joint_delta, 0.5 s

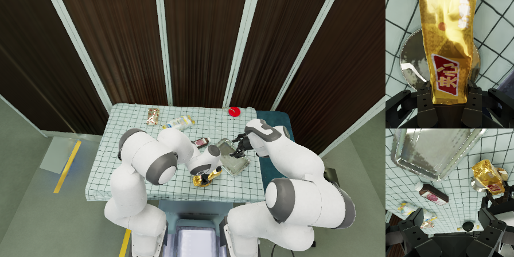R joints 10 -18 -20 -158 48 134 15, 395 -205 206, 17 61 -78, -96 27 0, 85. L joints -17 14 -27 -149 19 150 -44, 268 -30 40, -8 16 -98, -89 -46 0, 44. Camera -155 31 1224, 55 -1 -83, 1 -100 2

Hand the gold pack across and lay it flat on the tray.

R500500500500500500500501 L516427471493416451568460
